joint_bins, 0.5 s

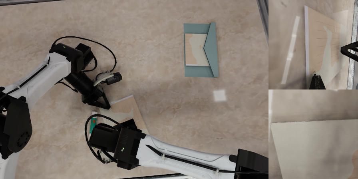R joints 70 131 105 -61 2 -37, 162 18 22, 5 1 -100, 96 29 5, 91. L joints -28 146 112 -78 50 44, 295 93 15, -58 -55 -59, -61 -19 77, 0. Camera 156 -6 752, 25 0 -97, -9 -100 -2

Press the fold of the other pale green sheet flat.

128 129 127 130 128 128 242 128 129 129 128 128 128 0
